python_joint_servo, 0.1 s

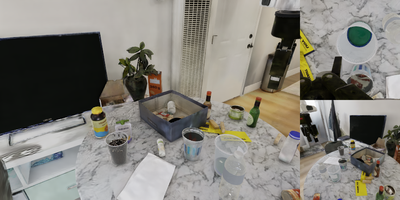R joints 4 -38 12 -145 0 109 6, 350 81 419, 2 -13 -99, -12 98 -13, 76. Camera 267 612 584, 65 -61 -44, -69 -72 -2
arm.servo_j([0.062, -0.661, 0.213, -2.528, -0.008, 1.899, 0.106])
arm.gripper.move(0.076)

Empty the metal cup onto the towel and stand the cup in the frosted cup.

arm.servo_j([0.058, -0.349, 0.259, -2.327, -0.117, 1.842, 0.012])
arm.gripper.move(0.070)
